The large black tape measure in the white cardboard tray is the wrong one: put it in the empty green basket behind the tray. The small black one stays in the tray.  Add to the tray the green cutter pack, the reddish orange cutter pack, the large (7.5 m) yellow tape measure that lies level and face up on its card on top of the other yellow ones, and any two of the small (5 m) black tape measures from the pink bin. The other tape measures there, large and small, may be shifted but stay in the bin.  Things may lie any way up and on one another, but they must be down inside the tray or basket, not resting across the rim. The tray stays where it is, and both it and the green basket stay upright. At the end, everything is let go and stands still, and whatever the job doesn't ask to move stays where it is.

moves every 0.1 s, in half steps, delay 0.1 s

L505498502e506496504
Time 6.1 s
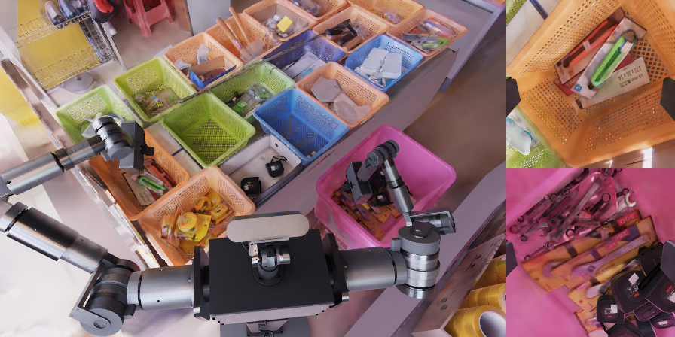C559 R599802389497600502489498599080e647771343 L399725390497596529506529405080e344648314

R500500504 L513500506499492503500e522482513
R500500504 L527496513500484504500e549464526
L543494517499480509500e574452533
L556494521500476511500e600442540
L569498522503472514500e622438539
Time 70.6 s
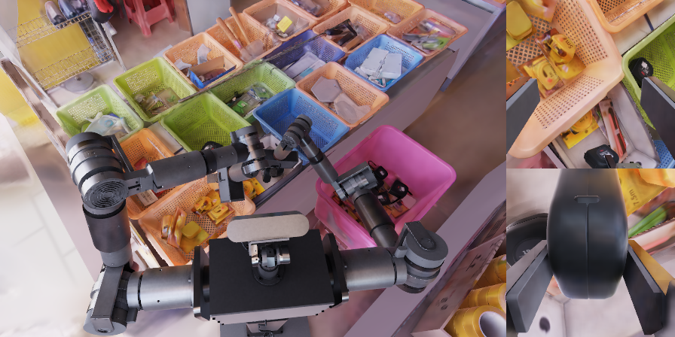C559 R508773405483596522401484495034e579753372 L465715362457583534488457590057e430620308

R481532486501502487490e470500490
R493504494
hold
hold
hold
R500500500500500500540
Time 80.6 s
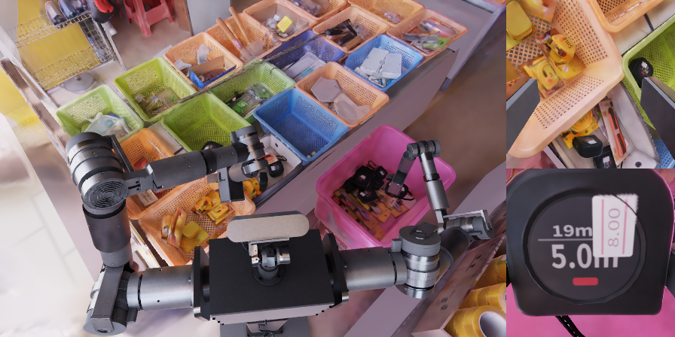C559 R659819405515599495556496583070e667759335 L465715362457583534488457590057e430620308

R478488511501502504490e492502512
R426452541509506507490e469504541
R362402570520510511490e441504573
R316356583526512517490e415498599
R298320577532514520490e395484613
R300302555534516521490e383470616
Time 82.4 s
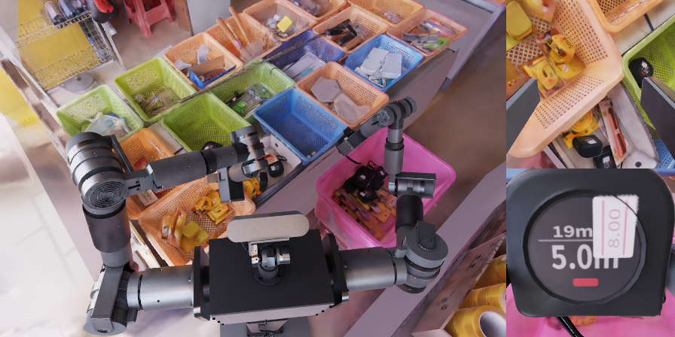C559 R589751421491595531578487561070e626748374 L465715362457583534488457590057e430620308

R390496505492524523490e405506515
R366494498485528528490e382504513
R349494490481530529490e369500505
R337494480479532528490e358498497
R340494467476530525490e363494486
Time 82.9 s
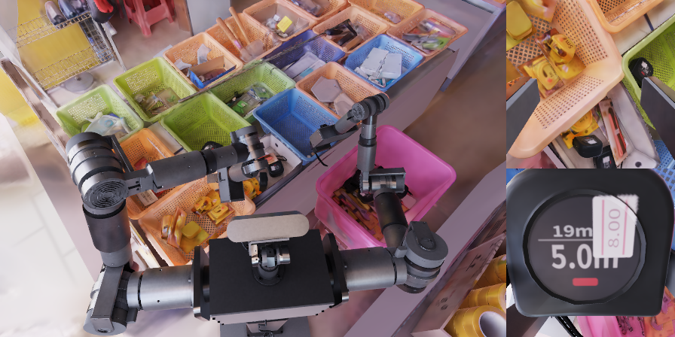C559 R557750421477594525593513534070e599749377 L465715362457583534488457590057e430620308

R349494457474526521490e373492478
R373494456478520515490e391492475
R403494462483514511490e418492477
R439496473490508506490e450494483
R476498488e480498493
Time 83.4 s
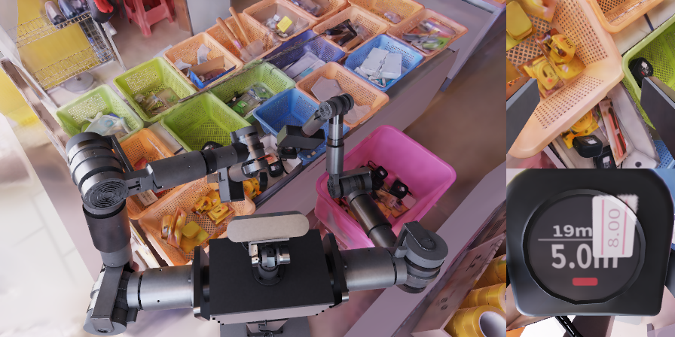C559 R527749413468594513595532508070e572747372 L465715362457583534488457590057e430620308

R492500497
R498500501
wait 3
R496514501497506497490e497504497
R489552509488524487490e487512488
R479598513481542475490e477522479
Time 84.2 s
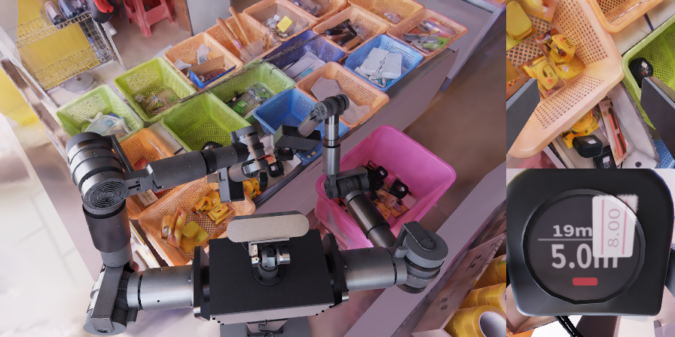C559 R524751413470595512595530501070e569748371 L465715362457583534488457590057e430620308

R480626508482552466490e471526471
R489630504487552462490e468528468
R497612499495542465490e473524470
R500570496498524479490e484516481
R500528496499508492490e493506492
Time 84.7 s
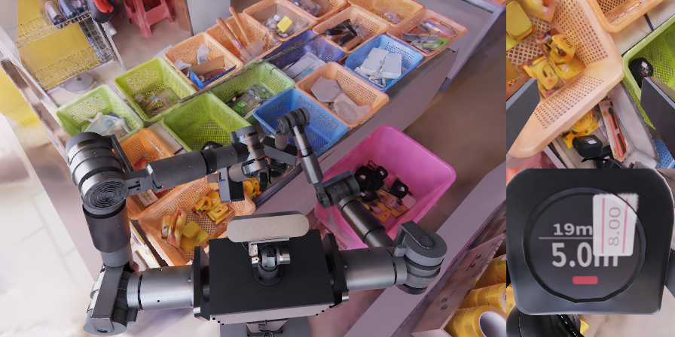C559 R522780415503600508590501457070e562753365 L465715362457583534488457590057e430620308

R499506498
hold
hold
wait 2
R500500500500500500514
R500500500500500500511
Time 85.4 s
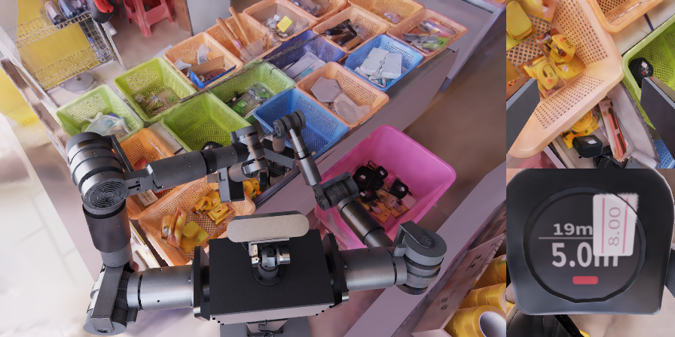C559 R522783415505600508589499455070e562754364 L465715362457583534488457590057e430620308

R500500500500500500507
hold
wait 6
R500452506503498512500e507486512
R506362515510496535500e518460534
R514344518513496538500e519454537
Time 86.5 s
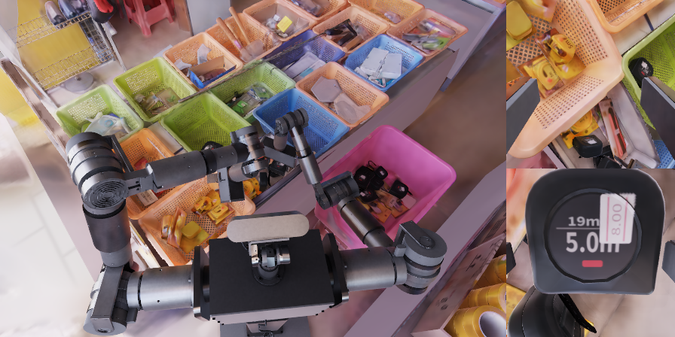C559 R521774415497600509590507456081e562752365 L465715362457583534488457590057e430620308

R512418514509498518500e510474520
R504480505
hold
hold
hold
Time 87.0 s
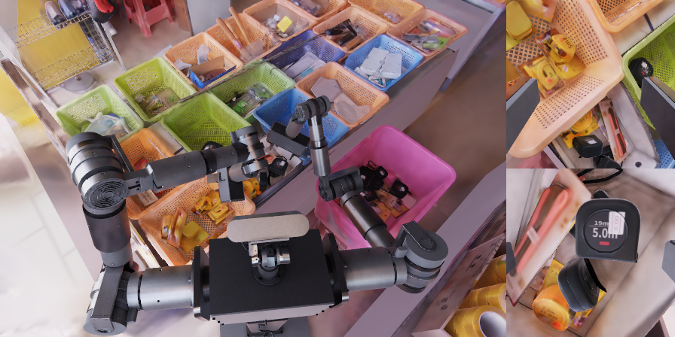C559 R523759418485598515589520458081e564747369 L465715362457583534488457590057e430620308

hold
hold
hold
hold
hold
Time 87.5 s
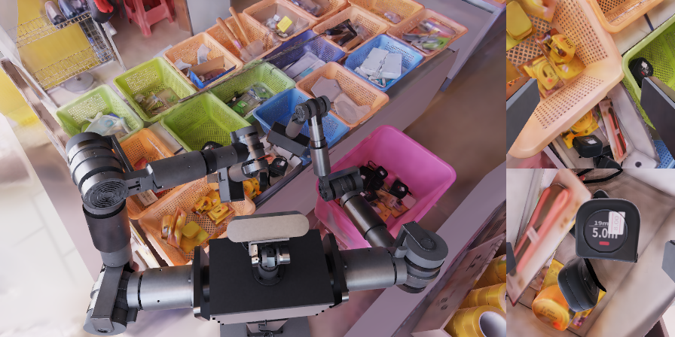C559 R523759418485598515589520459081e564747369 L465715362457583534488457590057e430620308

hold
hold
hold
hold
hold
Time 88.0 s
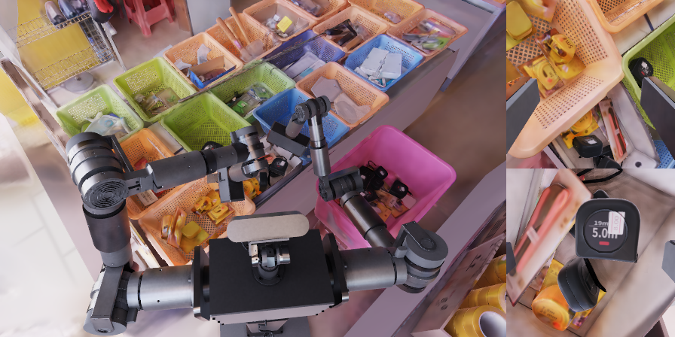C559 R523759418485598515589520459081e564747369 L465715362457583534488457590057e430620308

done
